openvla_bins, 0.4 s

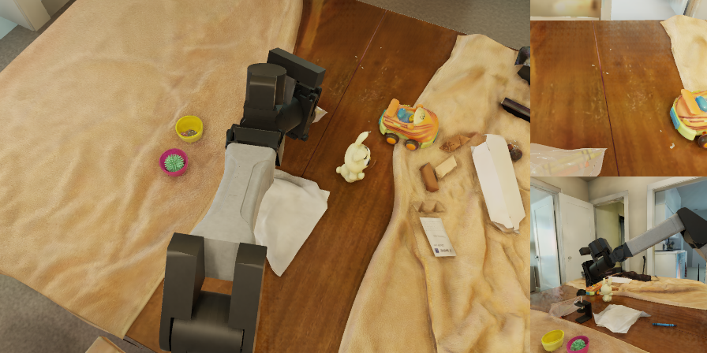R 82 -117 777, 56 -42 71, 80 48 -35, 16. Camera 752, 0 -47 -88

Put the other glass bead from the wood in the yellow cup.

103 129 118 117 116 114 42
